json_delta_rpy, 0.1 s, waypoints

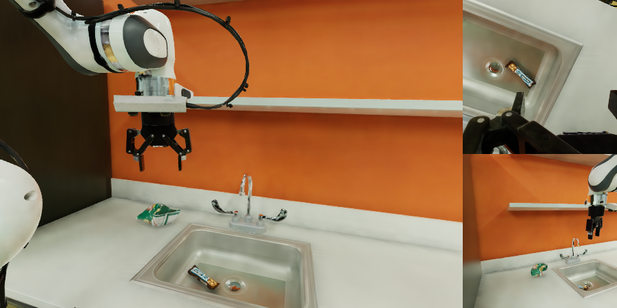R 381 -25 416, 6 -2 -100, -37 93 -4, 88. Camera -97 -334 550, 95 26 -16, 27 -96 4

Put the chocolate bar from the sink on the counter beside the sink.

{"arm": {"position": {"x": 26.8, "y": -5.3, "z": -59.3}, "rotation": {"roll": -0.1, "pitch": 0.0, "yaw": 5.4}}}
